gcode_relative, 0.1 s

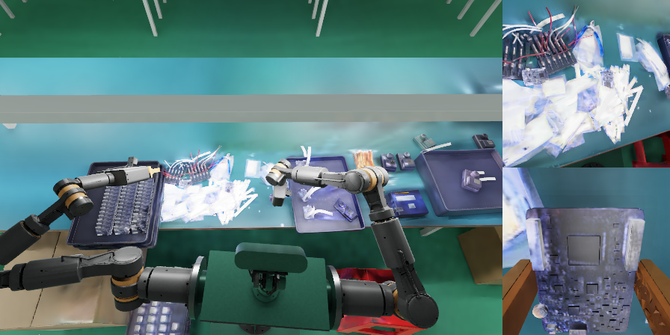R 424 -57 52, -2 1 -100, -100 5 2, 40. L 360 427 348, 61 -41 -68, -12 -89 43, 72. Camera -92 40 1170, 51 2 -86, 6 -100 1

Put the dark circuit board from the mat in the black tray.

T1 G91 G1 X18.7 Y-15.4 Z7.8 A-0.2 B0.0 C-6.5 S25.4
